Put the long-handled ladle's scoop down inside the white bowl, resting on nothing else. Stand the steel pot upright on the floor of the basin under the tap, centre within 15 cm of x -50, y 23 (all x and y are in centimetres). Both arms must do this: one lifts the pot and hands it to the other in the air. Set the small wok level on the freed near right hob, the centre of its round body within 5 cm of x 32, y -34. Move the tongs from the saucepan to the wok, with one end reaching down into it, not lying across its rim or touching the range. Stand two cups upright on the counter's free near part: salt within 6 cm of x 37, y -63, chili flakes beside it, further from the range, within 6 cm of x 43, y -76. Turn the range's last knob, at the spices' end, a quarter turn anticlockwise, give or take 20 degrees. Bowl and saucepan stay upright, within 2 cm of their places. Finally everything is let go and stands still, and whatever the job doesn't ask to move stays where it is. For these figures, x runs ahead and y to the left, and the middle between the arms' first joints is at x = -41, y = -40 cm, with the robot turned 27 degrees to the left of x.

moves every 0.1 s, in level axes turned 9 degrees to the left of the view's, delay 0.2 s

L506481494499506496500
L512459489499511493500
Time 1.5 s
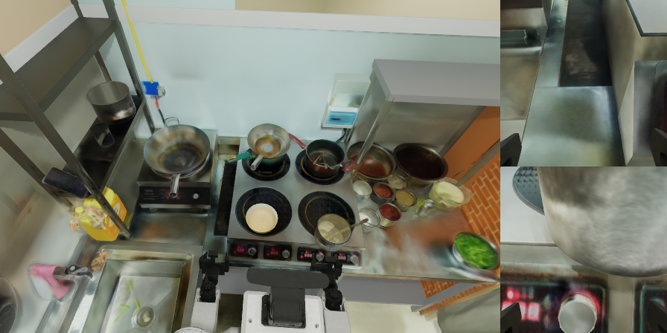C521 R475624485520535591598497480088e435616331 L352632510519540589598501479089e323615354

R500498500 L516436485500516491500
L516430483499518490500
L524430482498520490500
L531432483499521492500
L543437487501521495500e470509545
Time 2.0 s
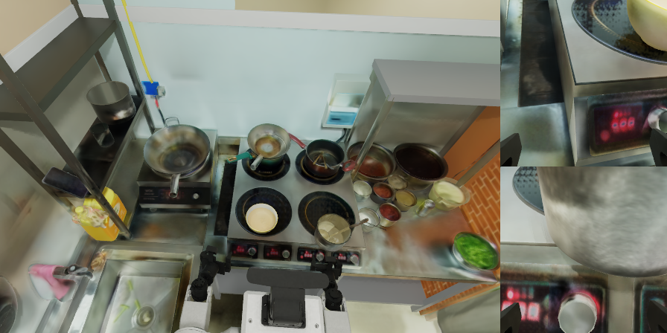C521 R475624485520535591598497480088e435616331 L360610503546540579589485456089e315615358

L551443489502521498500e472510557
L561455491503521502500
L565461494504520503500
L572465494504522505500e437483618
L580466493505524508500e442472642
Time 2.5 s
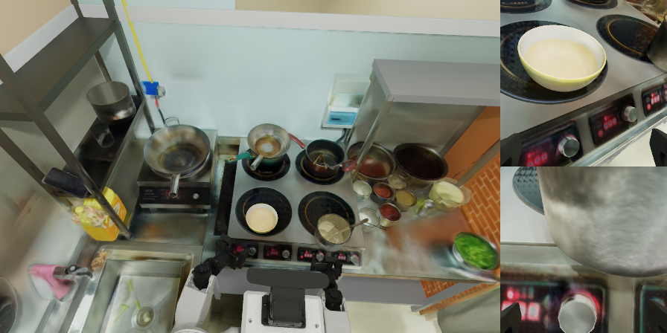C521 R475624485520535591598497480088e435616331 L382586497572536559568478430089e302618379

L593466493505527509500e458463664
L606464493505531511500e475453683
L620466494506534512494e496443697
L634468496506537515494e515431710
L649472499507541517489e534418721
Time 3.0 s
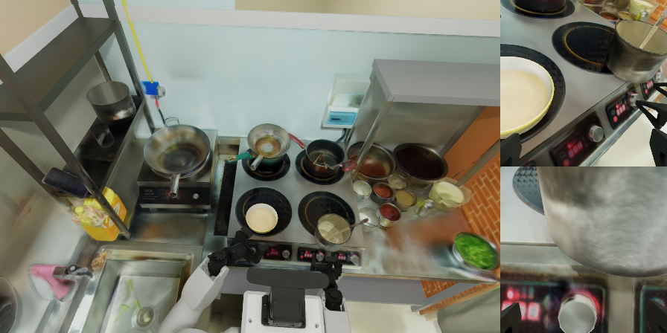C521 R475624485520535591598497480088e435616331 L402577495582535546554482418088e292616407

L664474502508544518493e554405727
L678479507509547520487e573391732
L693484512511550522491e592375735
L707489517512553524486e612358737
L722493522513557526491e633342735
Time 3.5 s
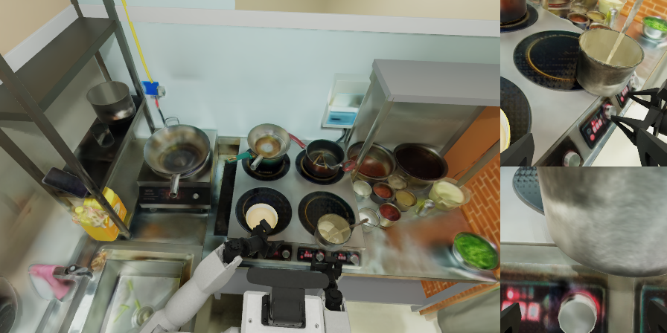C521 R475624485520535591598497480088e435616331 L421572495588535531538483409066e295612432

L708496523513553526487e628342721
L718500528515555527492e648330715
L705503529515551527500e642332700
L716506534516554528500e663322692
L702508535516550528500e657326678
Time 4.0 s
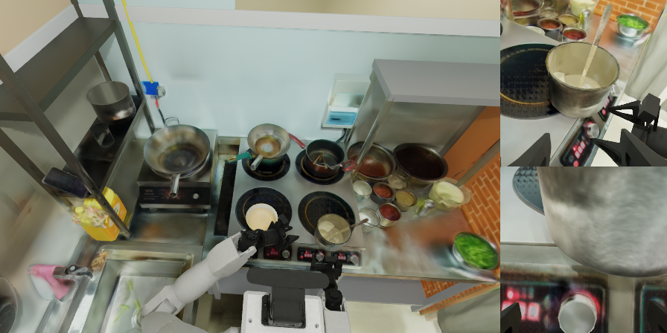C521 R475624485520535591598497480088e435616331 L437569494592535519525485404048e299605450

L701509537516550528500e664325665
L699510539517549528500e671324653
L685511540517545527500e664333638
L671512541517542526500e656342624
L657511541517538525500e647352610
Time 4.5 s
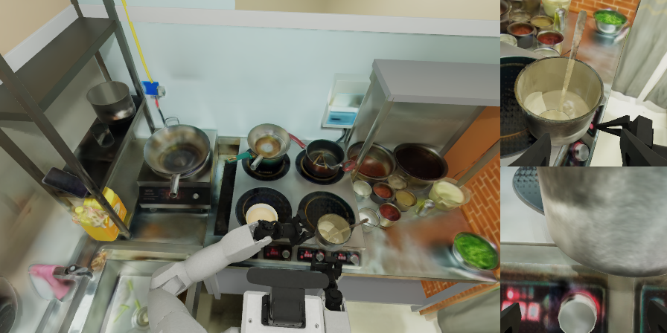C521 R475624485520535591598497480088e435616331 L454569493593537505511487401048e307594469

L642510540517534524500e638362596
L626509538516530522500e626373583
L610506535516527520500e613385570
L593504532515522518500e597397558
L576501528514518516500e582410546
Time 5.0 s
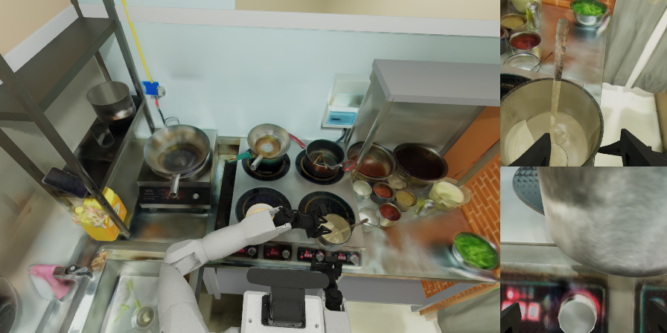C521 R475624485520535591598497480088e435616331 L474571496590543490494489401048e322580485

L560499524512515513500e567424536
L545496520510511510500e552439526
L531494515508507507500e536456517
L519492509506504503500e522473510
L508491502503502500500
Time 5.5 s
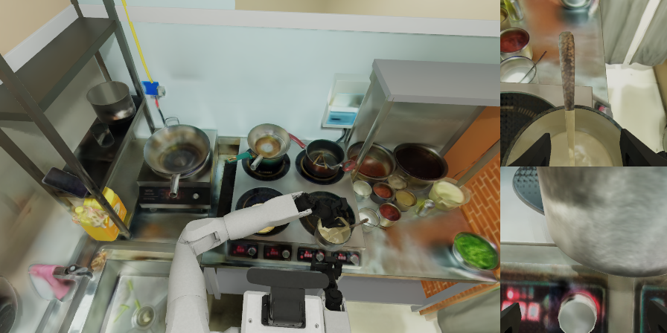C521 R475624485520535591598497480088e435616331 L491574502581555481480496402048e340562496

L501497497
L499502497
L500500497
L500500498
hold
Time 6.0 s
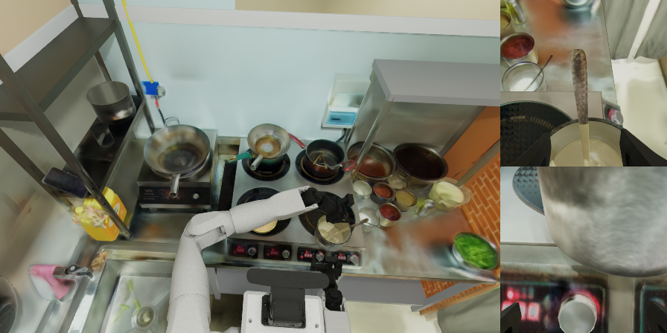C521 R475624485520535591598497480088e435616331 L495571504580557481477500403048e346556498

hold
L515511496500496500500
L531522493500492500500
L543531486499493500500
L546532480498495500500
L538523485
L528516492e526499494
L514507498500500500460e512493500
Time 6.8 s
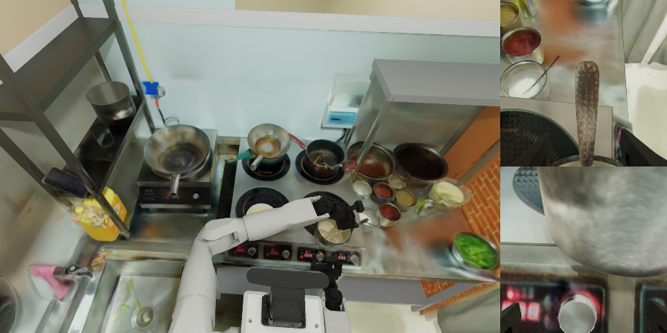C521 R475624485520535591598497480088e435616331 L512584500581557490489499401048e358563493

L504498504501499500460
L501493505501499499467
L501495502500500500485
L501497501500500500485
L501496501500500499485
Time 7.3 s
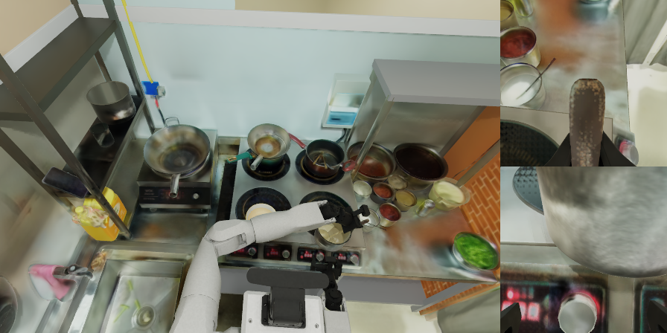C521 R475624485520535591598497480088e435616331 L515587500581558491489500401016e363563492

L506476500
L512455499
L512434499
L511424496
L505440496
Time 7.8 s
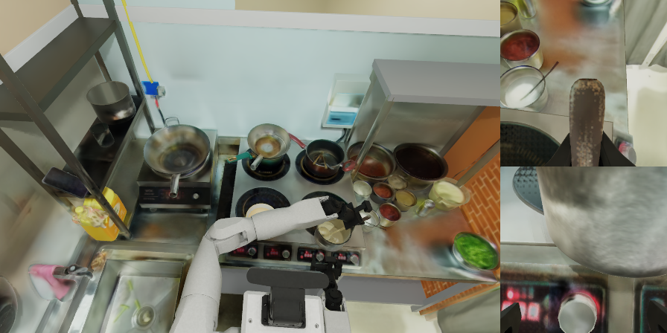C521 R475624485520535591598497480088e435616331 L516578501581558491490498401016e365559493

L502459499e503467509
L501481499e500477507
L499497501
L499498503
L499501502
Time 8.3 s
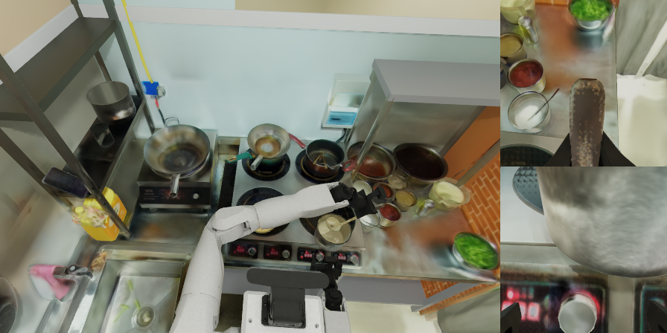C521 R475624485520535591598497480088e435616331 L518555499581557490488499401016e368546496

hold
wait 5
R493485489502495500500 L488502505501500501490
R486470477503491501500 L475503509501501502490
R481455464504487501500 L459506518500501504490
R480452457504485500500 L450507524500501504490e452481516
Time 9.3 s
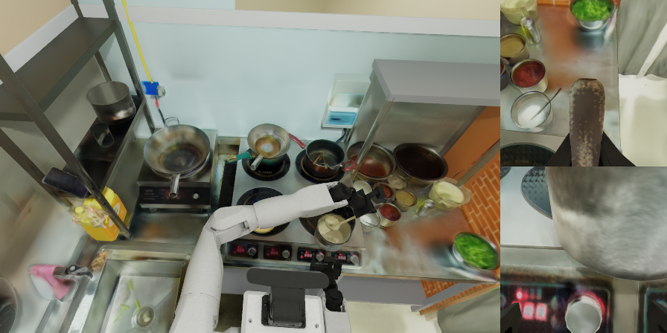C521 R472621483516533593599498484088e436614328 L516555499581557490488500401016e365545497

R478448460505481500500 L446507527501501504490e447476515
R480447464504478500500 L445501528502501504490
R491456483502475498500 L447497525502501503490
R498465501500473497500 L447502522502501503490
R509476521498472497500 L447506521501501504490
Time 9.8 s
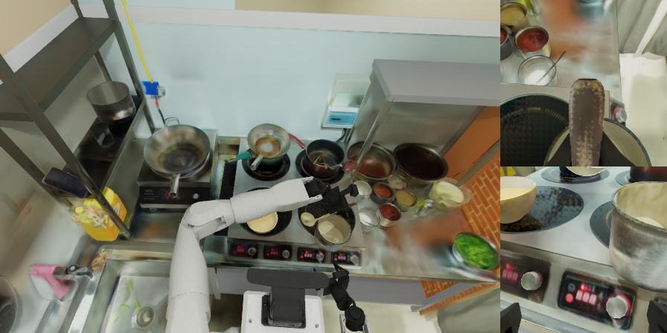C521 R462594464481526595598501519088e452603312 L490559510576563488485500401016e342539503

R514482528498474496500e584509553 L446506522501501504490e453478501
R515486527498479496500e571506550 L467501517e470478501
R517487529498480496500e569500551 L467496518501500502490
R515489524499484497500e557495542 L482493506
R514492524499484497500e554490541 L471499509500502502490
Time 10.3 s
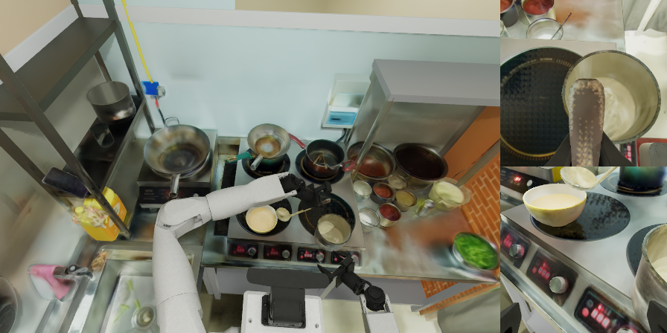C521 R465588472452530582586500551088e479603323 L470564518572568488483500401016e324533504

R511493520499487497500 L478503510
R511494522498486497500 L467506515501500502490
R510492519499488498500 L478502510e482489498
R510492521499486498500 L470502512500501502490e477489496
R513492520499488497500 L479500509
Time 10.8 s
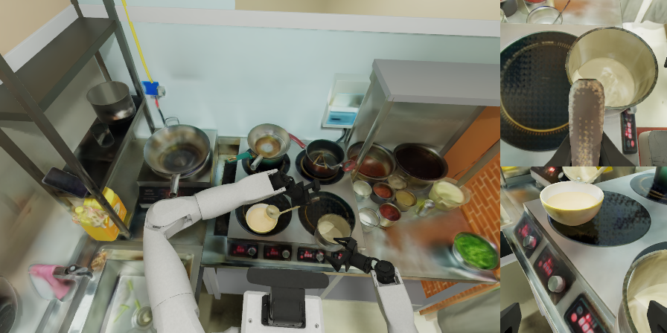C521 R470586482433534566570500571088e502599342 L458565522571569486481500402016e315530503

R512493519498487496500 L480512509
R512491516498489495500 L489512506
R510491515498488494500 L484522505500501502490
R511492516498488494500 L489517502
R510494513497488491485 L492525502e495520496
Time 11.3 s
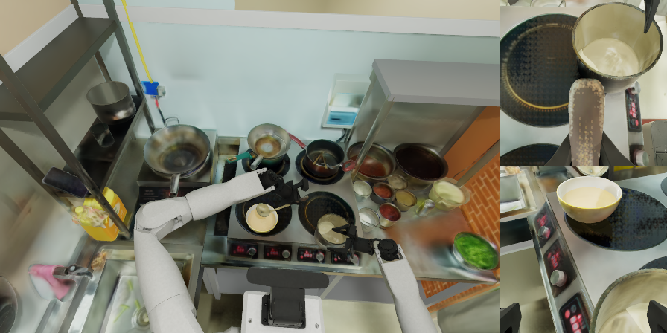C521 R474584489422540548553500585088e518591358 L449568526570570486480501402016e307528501

R510493509497492490485 L496517501e497519497
R509492507497492488492 L495528499
R507494504497492490500 L496522499
R506499499494492484486 L497519501
R507498496494493477486 L498520501e499519496
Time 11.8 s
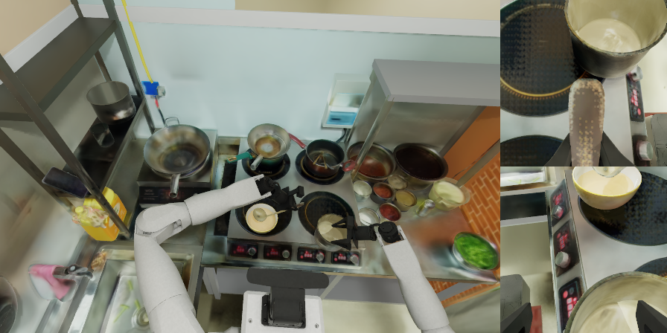C521 R476583493421555529535500594073e529578372 L445581525568572484478499402016e306536500

R506495493494492475479 L499521501e500521496
R505492493495492476488 L499523499
R504495494495494481487e514470517 L498519498
R503496495496496484494e511474513 L500511500
R503494498499498490500 L500504500500500500525
